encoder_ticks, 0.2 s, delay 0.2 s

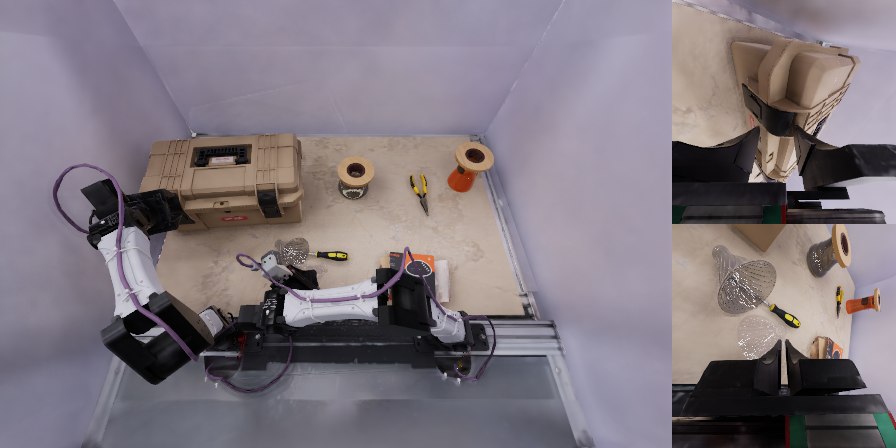R joints 88 128 102 -71 65 52, 151 75 104, 89 -9 -45, 25 -72 64, 5. L joints 37 68 57 -36 14 -74, 303 441 198, 66 21 -72, 70 18 69, 51. Camera -110 11 854, 48 -1 -88, 0 -100 1
3053,3500,3207,1236,2783,2641,5,2469,2823,2701,1633,2203,1209,51

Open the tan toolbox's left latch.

2863,3364,3324,1170,2703,2714,0,2469,2826,2641,1699,2206,1188,52
